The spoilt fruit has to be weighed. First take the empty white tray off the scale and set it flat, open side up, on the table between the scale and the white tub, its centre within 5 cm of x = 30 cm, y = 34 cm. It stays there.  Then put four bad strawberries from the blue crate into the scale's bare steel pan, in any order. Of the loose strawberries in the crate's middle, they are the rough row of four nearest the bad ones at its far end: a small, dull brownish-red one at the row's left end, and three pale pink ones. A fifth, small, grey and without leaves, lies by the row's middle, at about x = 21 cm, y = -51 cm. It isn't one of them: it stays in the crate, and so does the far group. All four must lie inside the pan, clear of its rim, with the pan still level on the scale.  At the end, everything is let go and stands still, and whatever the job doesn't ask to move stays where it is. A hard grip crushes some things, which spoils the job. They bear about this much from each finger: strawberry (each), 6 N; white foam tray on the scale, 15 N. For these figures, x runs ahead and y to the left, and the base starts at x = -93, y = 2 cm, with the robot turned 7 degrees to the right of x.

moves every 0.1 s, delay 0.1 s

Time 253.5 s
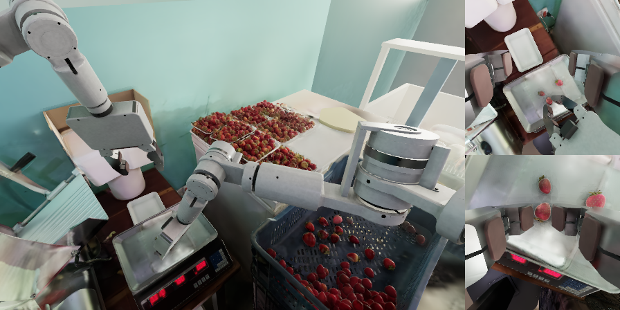C539 R446687353463590523553500585035e567577314 L428623385495593537599500515100e362544312 E500539

R500498499500500500512
R500492500
R500488500
R500486501500500500527
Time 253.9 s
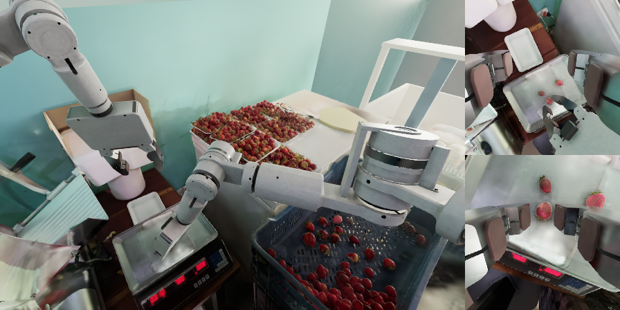C539 R446685353463590523553500585047e567577315 L428623385495593537599500515102e362544312 E500539

R500486501500500500524e503500501
R500487500500500500539e503502501
R499487499500500501530
R500487500500500501511
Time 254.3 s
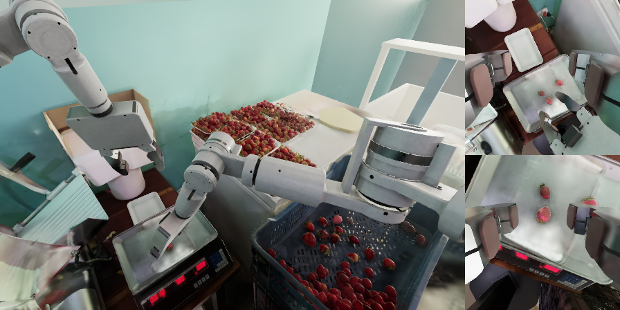C539 R445679352463590523553500585101e567576315 L428623385495593537599500515100e362544312 E500539

R501487501
R500492501
R499497500
hold
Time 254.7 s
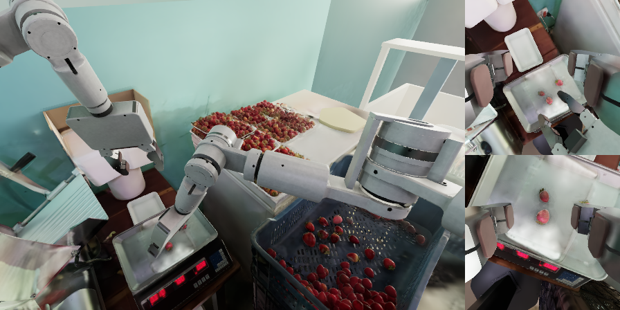C539 R446676353463590523553500585101e568574316 L428623385495593537599500515102e362544312 E500539

hold
hold
hold
R507498504500501499500e503497502
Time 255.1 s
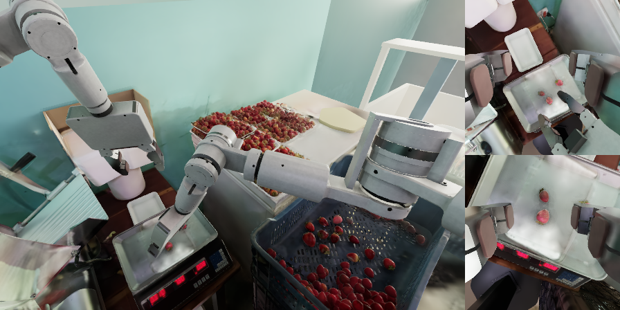C539 R446676353463590523553500585101e570573316 L428623385495593537599500515100e362544312 E500539

R525492515500504498500e514488507
R549482529499508497500e530476514
R575471541499512496500e545463518
R596460544499517495500e559451516
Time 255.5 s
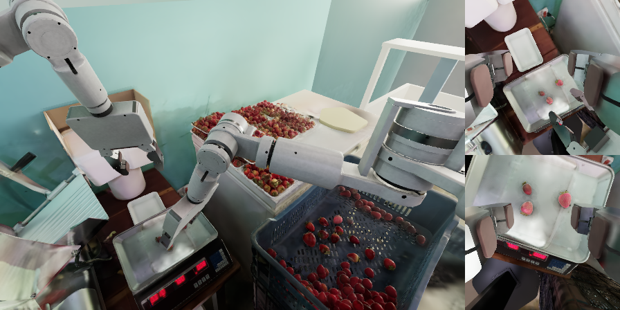C539 R464669362469592524562500578101e581563320 L428623385495593537599500515102e362544312 E500539

R614450540498520494500e569440510
R625441529497522495500e577433499
R632435514496525496500e583430486
R632434495495526497500e584432472
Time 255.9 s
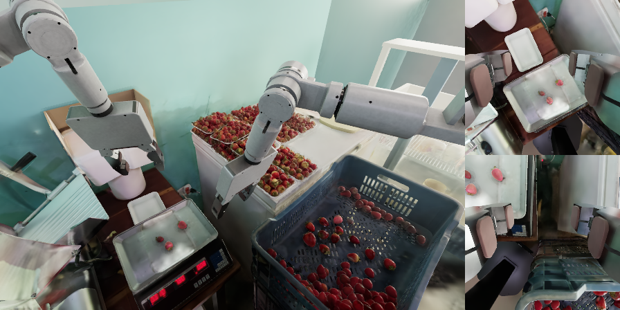C539 R515641371485595526585499553101e610534318 L429618385495593537599500514101e362538313 E500539

R625436475494526498500e582438460
R612441459493526500500e577447450
R593449448493524502500e569459445
R575460444493521502500e559471446
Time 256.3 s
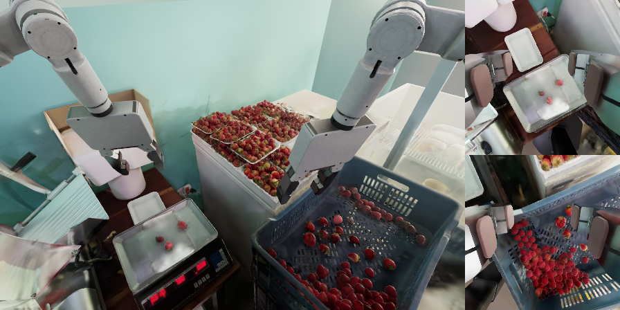C539 R562617354494598519598503518101e641512301 L429618385495593537599500514101e362538314 E500539

R556470447493516503500e547482452
R537479458495512503500e535490462
R521488475497507502500e521496477
R508495491e508499491
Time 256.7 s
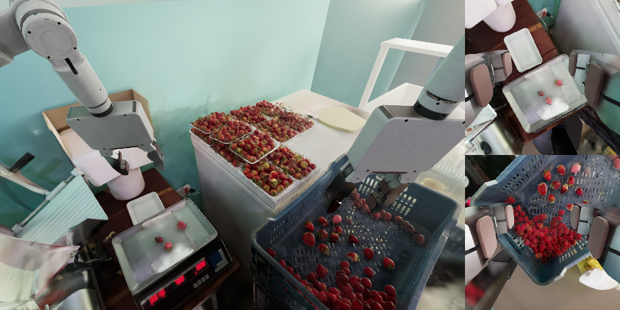C539 R578613337494599512600506500101e656511288 L429623385495593537599500514101e362544313 E500539

R502499498
hold
hold
hold
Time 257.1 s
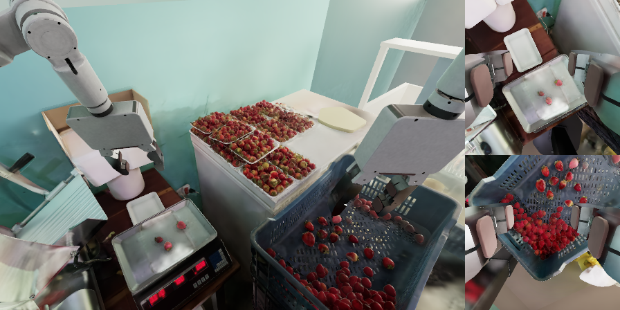C539 R580612335493599512600507500101e659510284 L430622383495593537599500514101e364543311 E500539

hold
hold
hold
hold
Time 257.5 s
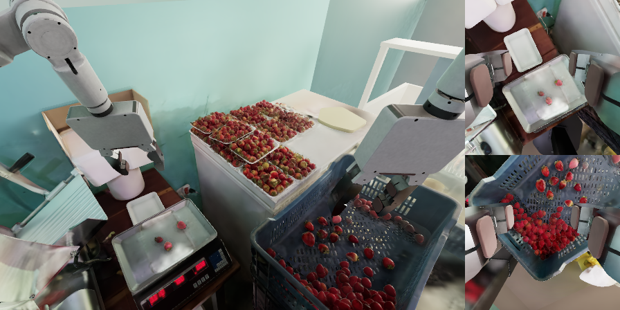C539 R580612335493599512600507500101e659510285 L430622383495593537599500514101e364543311 E500539

R499503503500502500500e498501502
R499511512497508501500e494504509
R499522524494515502500e489508518
R502535534492522502500e484513526
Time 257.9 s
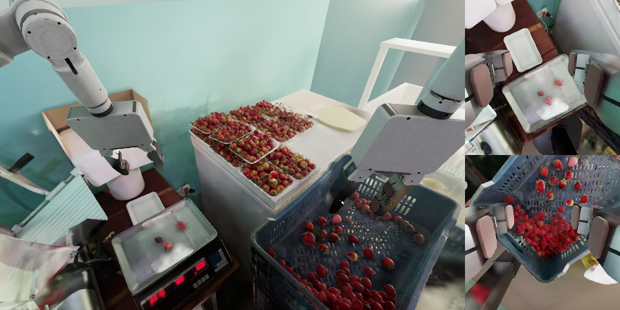C539 R578617342493599508599508488101e655513291 L428623385495593537599500514101e362544312 E500539

R508547542491526501500e480519532
R515558547492529499500e477524535
R522565550493531497500e474528535
R529568548495531495500e473530534
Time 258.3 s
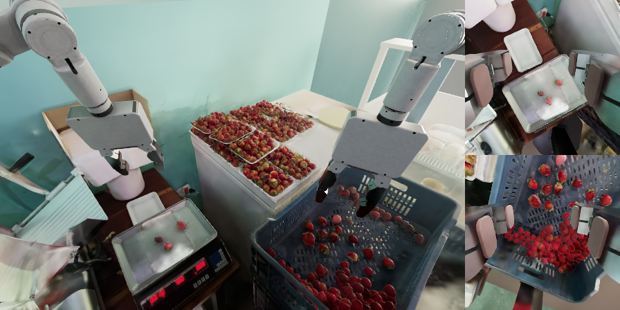C539 R584640362495600500584504447101e646522303 L428623385495593537599500514102e362544312 E500539

R534567544497529494500e474532530
R535561539498525494500e475532526
R533552532499520494500e478529521
R526539523500515494500e482523515
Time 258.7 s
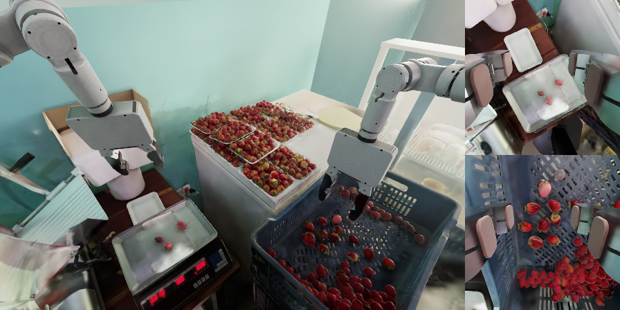C539 R598665380503600498559496419101e637533314 L428623385495593537599500515100e362544312 E500539

R515523513500508496500e489514509
R505509505e496505503
R501502501
hold
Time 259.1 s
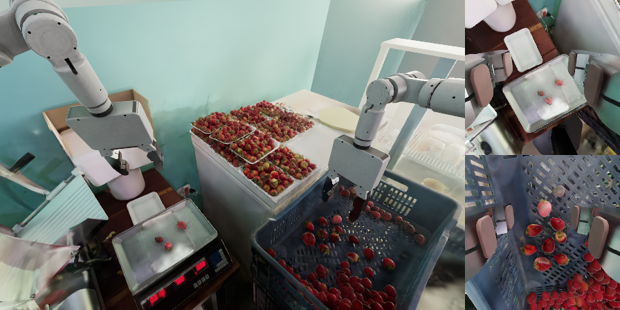C539 R602670383507600498553495415101e633538317 L428623385495593537599500514102e362544312 E500539

hold
hold
hold
hold
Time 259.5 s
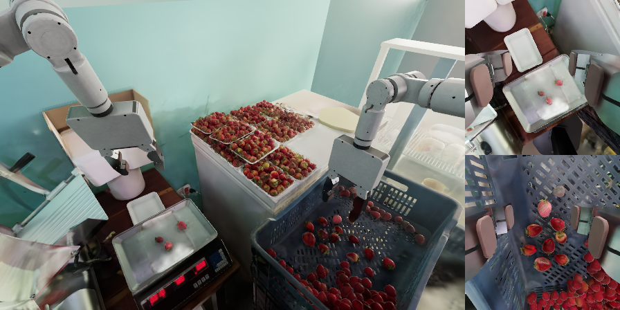C539 R602670383507600498553495415101e633538317 L428623385495593537599500514100e362544312 E500539

hold
hold
hold
hold
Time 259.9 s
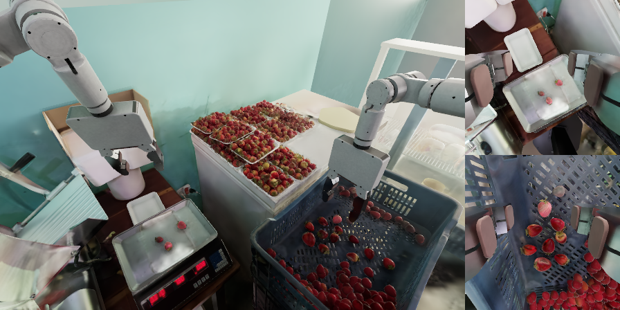C539 R602670383507600498553495415101e633538317 L428623385495593537599500514102e362544312 E500539

hold
hold
hold
hold
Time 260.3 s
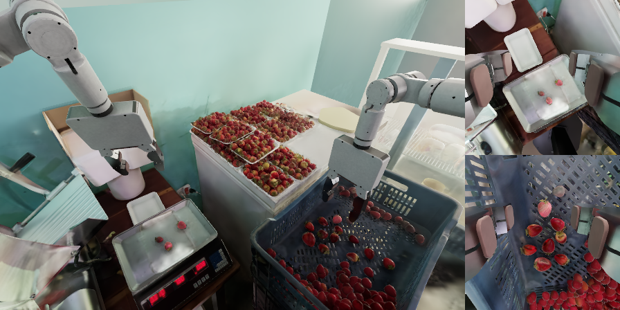C539 R602670383507600498553495415101e633538317 L428623385495593537599500514100e362544312 E500539

hold
hold
hold
hold
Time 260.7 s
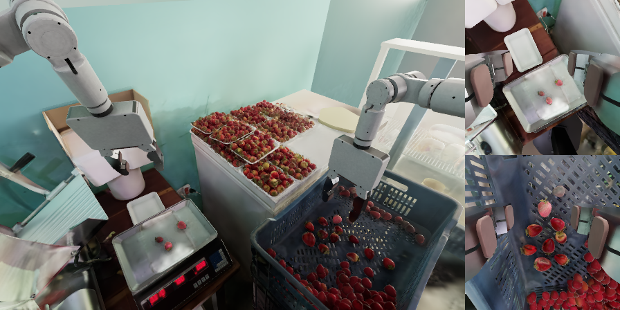C539 R602670383507600498553495415101e633538317 L428623385495593537599500514102e362544312 E500539

hold
hold
hold
hold
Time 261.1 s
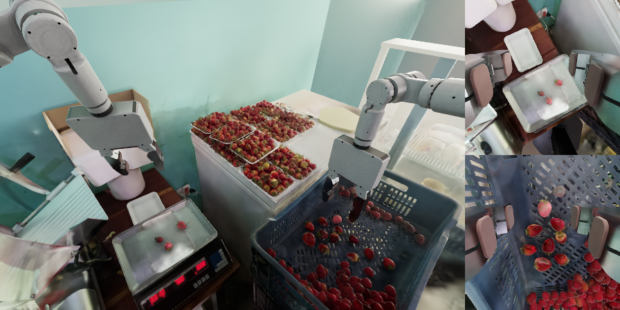C539 R602670383507600498553495415101e633538317 L428623385495593537599500514101e362544312 E500539

hold
hold
hold
hold
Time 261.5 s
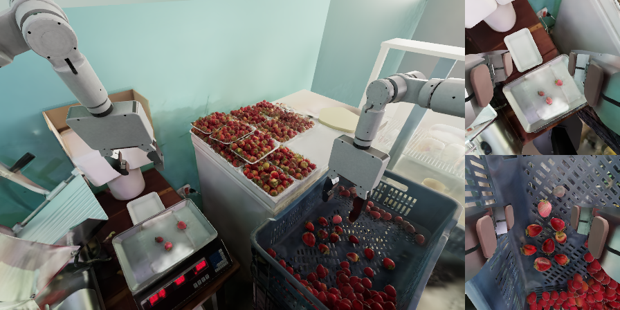C539 R602670383507600498553495415101e633538317 L428623385495593537599500514100e362544312 E500539

hold
hold
hold
hold
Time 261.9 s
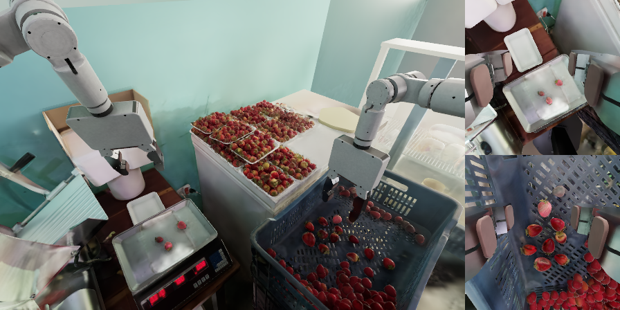C539 R602670383507600498553495415101e633538317 L428623385495593537599500514102e362544312 E500539

hold
hold
hold
hold
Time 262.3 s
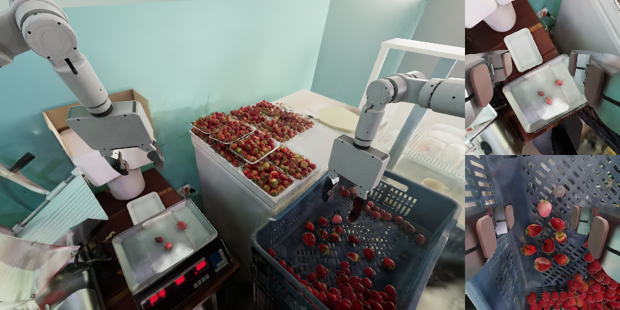C539 R602670383507600498553495415101e633538317 L428623385495593537599500514100e362544312 E500539

hold
hold
hold
hold
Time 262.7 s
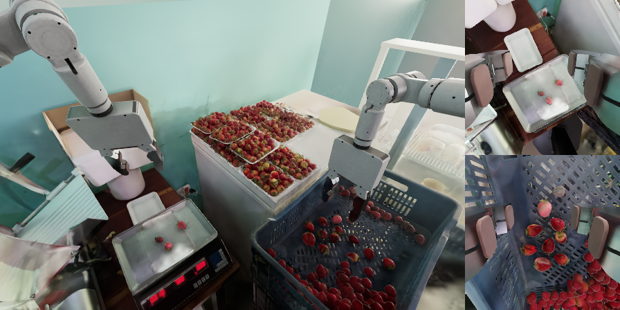C539 R602670383507600498553495415101e633538317 L428623385495593537599500514102e362544312 E500539

hold
hold
hold
hold
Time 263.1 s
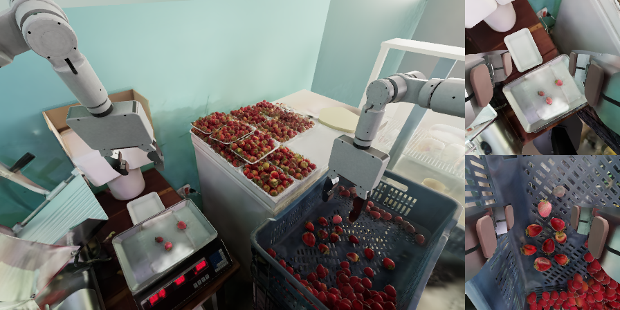C539 R602670383507600498553495415101e633538317 L428623385495593537599500514100e362544312 E500539

hold
hold
hold
hold
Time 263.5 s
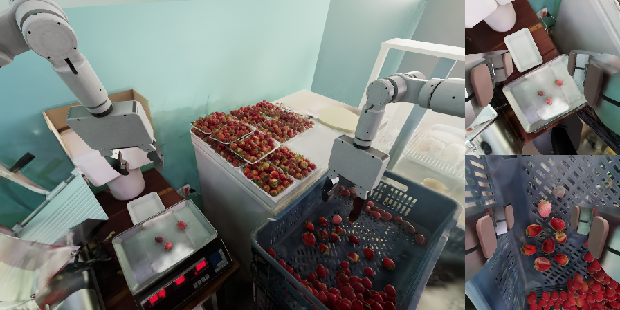C539 R602670383507600498553495415101e633538317 L428623385495593537599500514102e362544312 E500539

hold
hold
hold
hold
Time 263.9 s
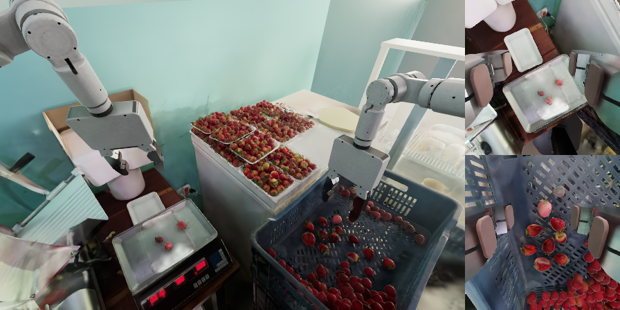C539 R602670383507600498553495415101e633538317 L428623385495593537599500514101e362544312 E500539

hold
hold
hold
hold
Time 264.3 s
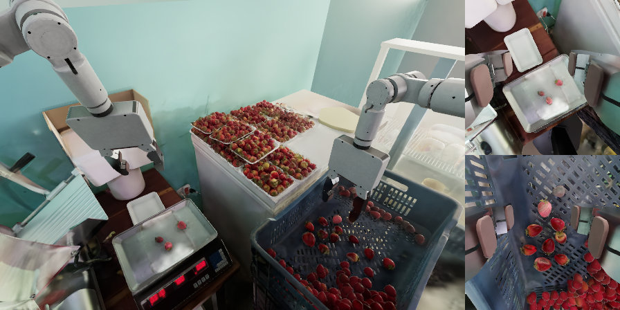C539 R602670383507600498553495415101e633538317 L428623385495593537599500514100e362544312 E500539

hold
hold
hold
hold
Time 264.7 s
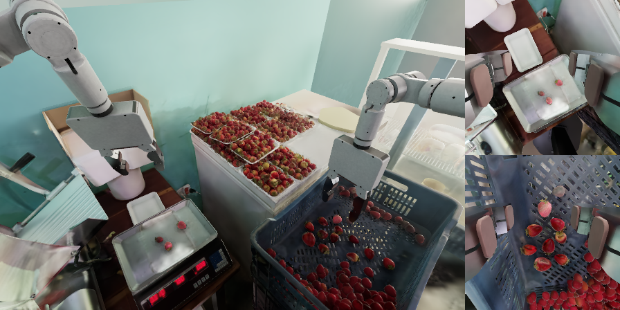C539 R602670383507600498553495415101e633538317 L428623385495593537599500514102e362544312 E500539

hold
hold
hold
hold
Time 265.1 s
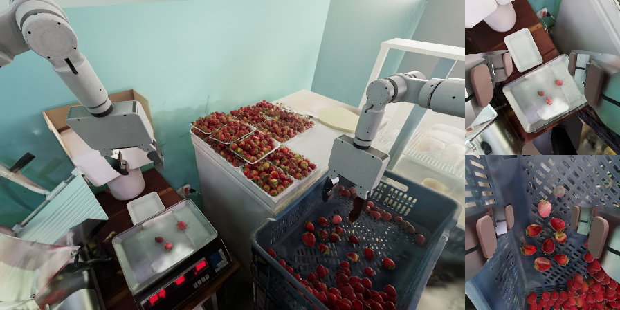C539 R602670383507600498553495415101e633538317 L428623385495593537599500514100e362544312 E500539

hold
hold
hold
hold
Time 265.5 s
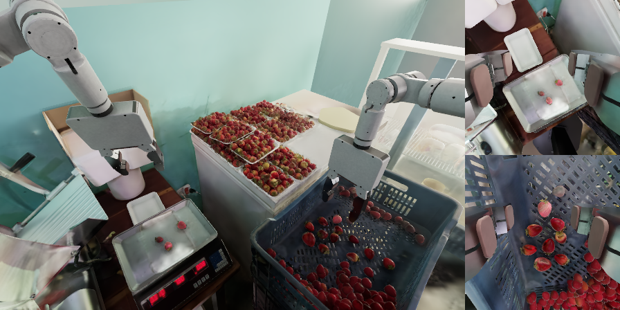C539 R602670383507600498553495415101e633538317 L428623385495593537599500514102e362544312 E500539

hold
hold
hold
hold
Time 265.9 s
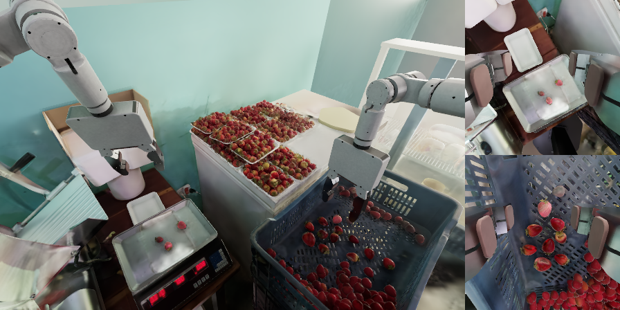C539 R602670383507600498553495415101e633538317 L428623385495593537599500514100e362544312 E500539

hold
hold
hold
hold
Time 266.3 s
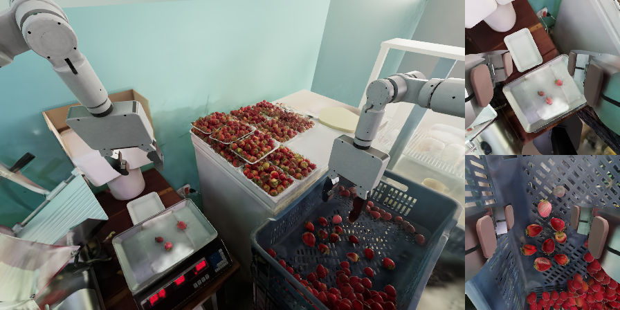C539 R602670383507600498553495415101e633538317 L428623385495593537599500514102e362544312 E500539

hold
hold
hold
hold
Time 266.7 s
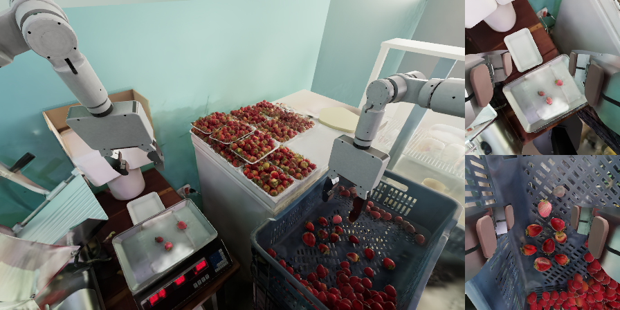C539 R602670383507600498553495415101e633538317 L428623385495593537599500514100e362544312 E500539

hold
hold
hold
hold
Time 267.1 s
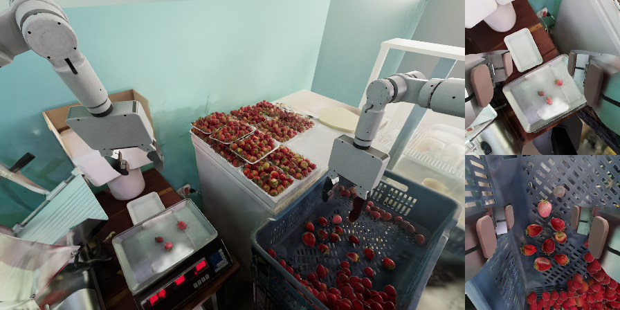C539 R602670383507600498553495415101e633538317 L428623385495593537599500514102e362544312 E500539

hold
hold
hold
hold
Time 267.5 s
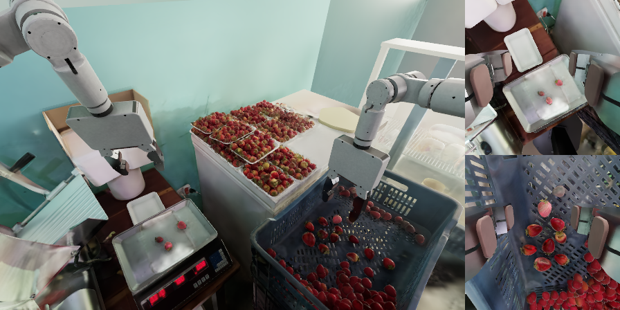C539 R602670383507600498553495415101e633538317 L428623385495593537599500514100e362544312 E500539

hold
hold
hold
hold
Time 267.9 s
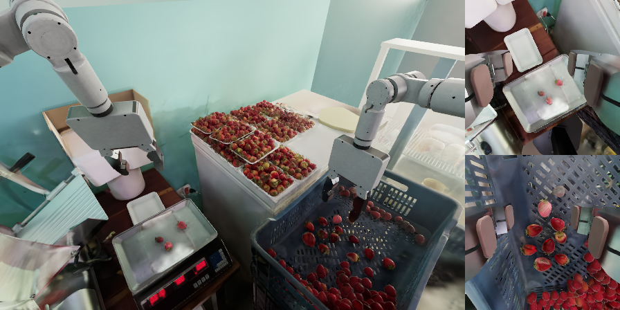C539 R602670383507600498553495415101e633538317 L428623385495593537599500514102e362544312 E500539

hold
hold
hold
hold
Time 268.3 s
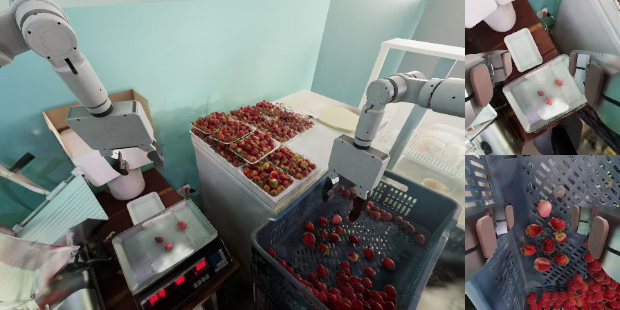C539 R602670383507600498553495415101e633538317 L428623385495593537599500514101e362544312 E500539

hold
hold
hold
hold
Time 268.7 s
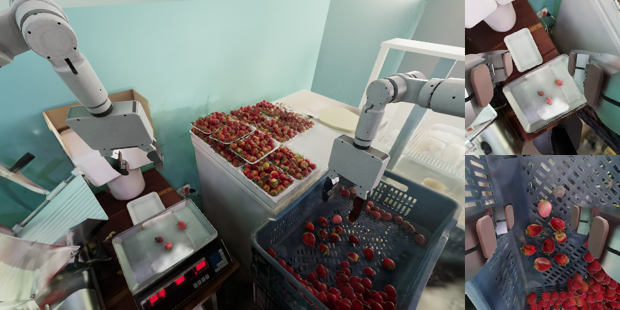C539 R602670383507600498553495415101e633538317 L428623385495593537599500514101e362544312 E500539

hold
hold
hold
R503505499501505500495
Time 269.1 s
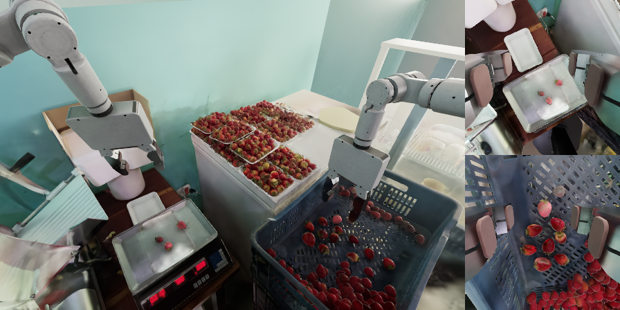C539 R602670383507600498553495415101e633538317 L428623385495593537599500514102e362544312 E500539

R506510497502510500495
R505507497501507500495
R503508499500502500495
R501511500500500500495
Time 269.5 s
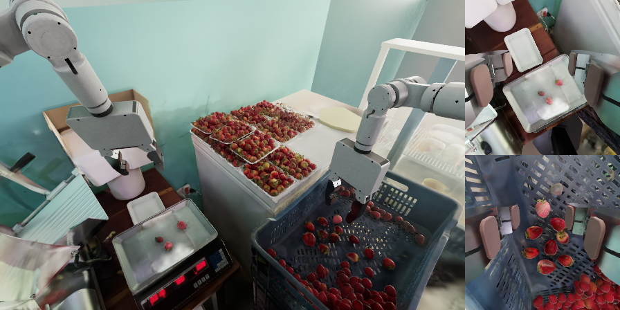C539 R604668381506600499544496410088e635533315 L429618385495593537599500514100e362538313 E500539

R501513499500500500495
R501512500500500500495
R501508500500500500495
R501508499500500500509
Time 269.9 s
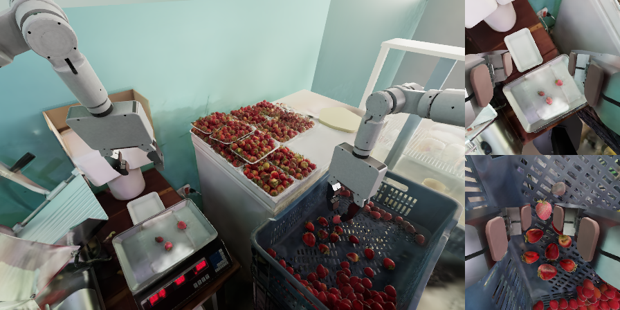C539 R604673381506600499544496410069e636535316 L429618385495593537599500514102e362538313 E500539

R501508499500500500495
R501508499
R501505500500500500495
R501505500500500500495
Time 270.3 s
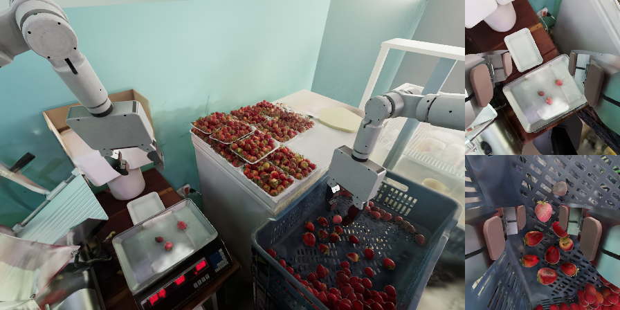C539 R604675381506600499544496410037e636537316 L429618385495593537599500514100e362538313 E500539

R500506500499500500513
R500506500499500500495
R501506500
R500504499
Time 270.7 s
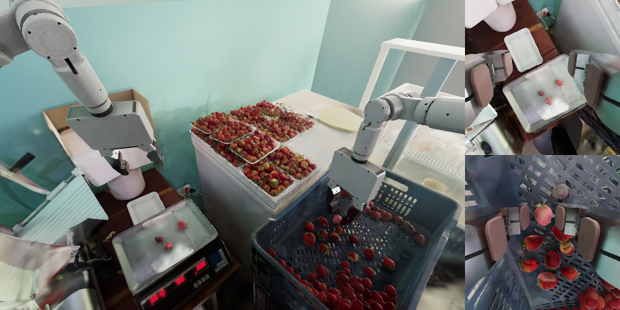C539 R605678381506600498544495410053e635538317 L429618385495593537599500514102e362538313 E500539

R500504499
R501504500
R501504500
R500503500
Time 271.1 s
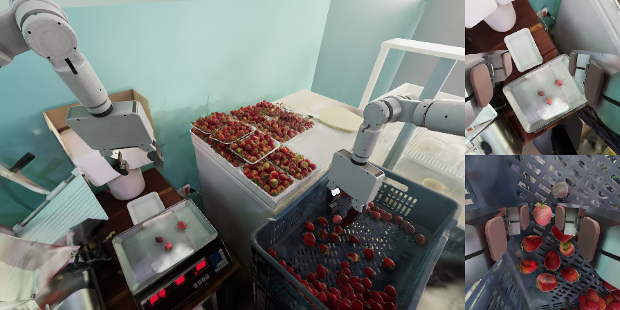C539 R605679381506600498544495410052e635539317 L429618385495593537599500514100e362538313 E500539

R500503500
R501502500
R500502499
R500502500
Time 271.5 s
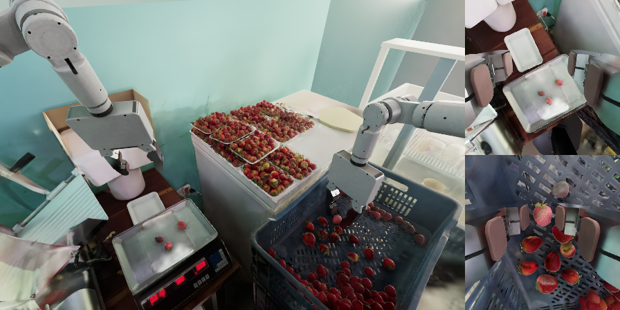C539 R605680381506600498544496410052e635540317 L429618385495593537599500514102e362538313 E500539

R500503500
R500503500
hold
R501502500500500500495
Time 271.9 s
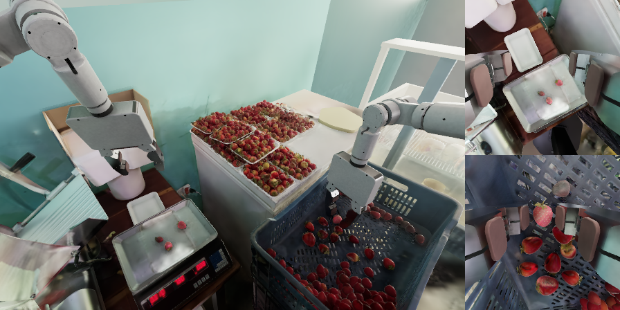C539 R605681381506600498544495410052e635540317 L429618385495593537599500514101e362538313 E500539

R501502500500500500495
R500503500
R500503500
hold
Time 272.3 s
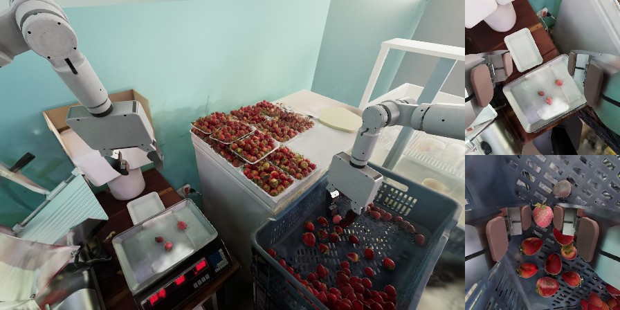C539 R605682381506600498544496410047e635541317 L429618385495593537599500514102e362538313 E500539

R501501500500500500495
R501501500500500500495
R500501500500500500495
R500500500500500500495
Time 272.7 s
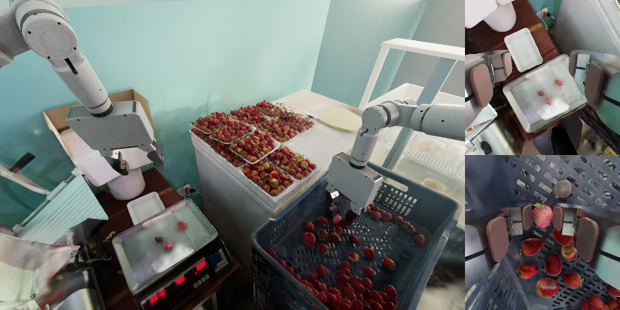C539 R605683381506600498544496410032e635541317 L429618385495593537599500514101e362538313 E500539

R500500500500500500495
R500500500500500500495
hold
R500500500500500500495
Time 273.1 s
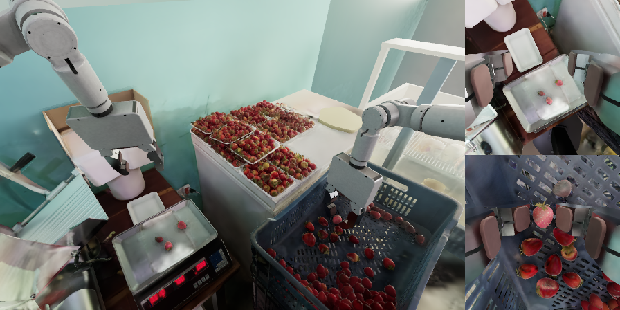C539 R605683381506600498544496410033e635541317 L429618385495593537599500514101e362538313 E500539

R500500500500500500495
hold
hold
hold
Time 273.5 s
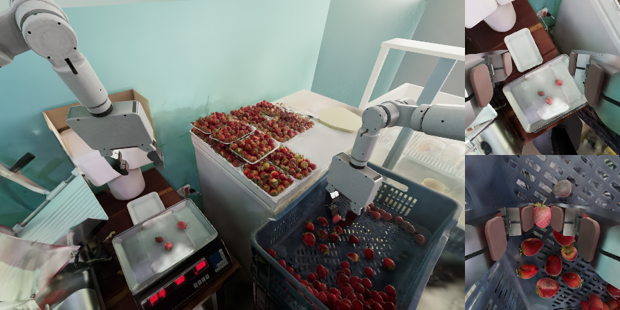C539 R605683381506600498544496410027e635541317 L429618385495593537599500514102e362538313 E500539

hold
hold
hold
hold
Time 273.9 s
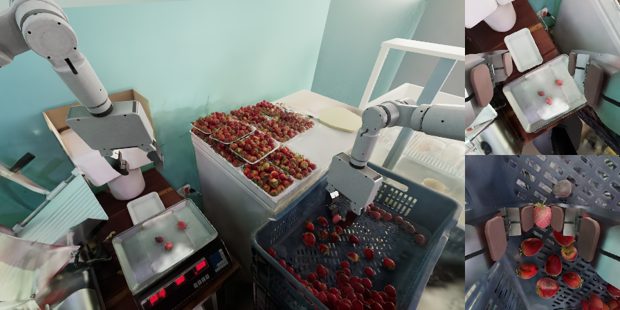C539 R605683381506600498544496410026e635541317 L429618385495593537599500514100e362538313 E500539

hold
hold
hold
hold
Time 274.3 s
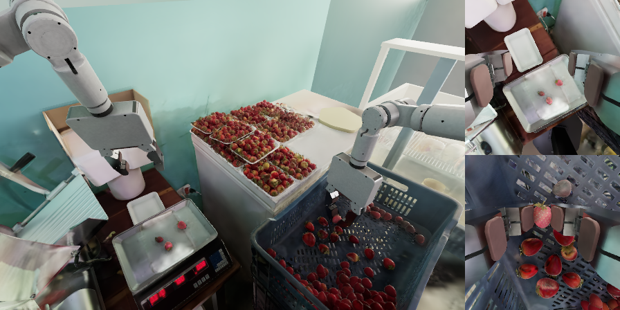C539 R605683381506600498544496410026e635541317 L429618385495593537599500514102e362538313 E500539

hold
hold
hold
hold
